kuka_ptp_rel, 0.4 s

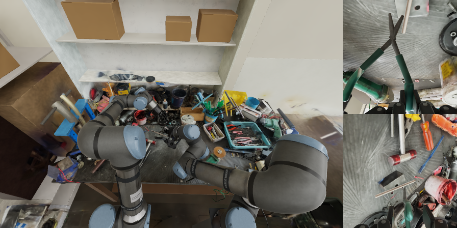R joints -39 -95 -128 -8 85 -105, 479 45 199, 46 45 -76, 28 74 61, 41. L joints -87 -116 -85 -91 52 -71, 584 37 184, -26 -62 -74, 96 -22 -16, 14. Camera -49 12 985, 67 0 -74, 2 -100 2

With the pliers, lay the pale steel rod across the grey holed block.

R: PTP_REL {A1 0.22, A2 0.65, A3 -0.41, A4 -0.25, A5 -0.14, A6 0.17}
L: PTP_REL {A1 0.03, A2 0.27, A3 -0.35, A4 0.06, A5 0.01, A6 0.04}
L: GRIP(0.0)
